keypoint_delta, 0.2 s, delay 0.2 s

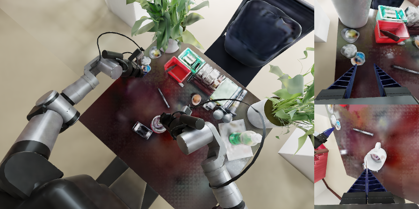R 26 772 91, -33 88 34, 63 47 -61, 3. L -79 865 410, 53 77 36, 68 -13 -72, 53. Camera 932, 0 97 22, 100 0 0

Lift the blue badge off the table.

R488500500519512490515505495 L510510504490505522471497517
